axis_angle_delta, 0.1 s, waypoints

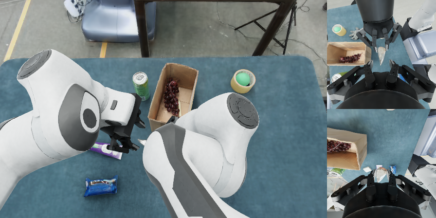R 410 3 225, 1 42 -91, -100 2 0, 35. L 424 73 270, -8 -42 -90, -98 18 0, 54. Camera 255 -7 871, 39 2 -92, 6 -100 0

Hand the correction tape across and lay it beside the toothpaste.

right position: 0.1 0.1 -0.1; rotation: 0.32 -0.60 -0.73 0.2; gripper: 0.0
left position: -0.1 -0.8 -1.7; rotation: -0.60 -0.79 -0.15 0.3; gripper: 5.4
